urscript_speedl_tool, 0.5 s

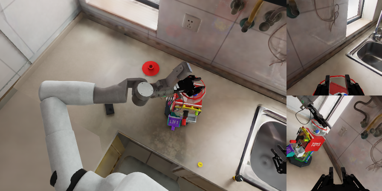R 469 698 102, -47 8 88, 71 -56 43, 16. L 233 710 369, 92 27 27, 28 0 -96, 34. Camera 1024, 0 91 41, 100 0 0

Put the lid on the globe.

speedl(in_tool([0.000, 0.000, 0.000, 0.00, 0.00, 0.00]), a=5) # right
rq_move(195) # right
speedl(in_tool([-0.004, -0.069, -0.161, -0.14, 0.11, 0.84]), a=5) # left
rq_move(72) # left
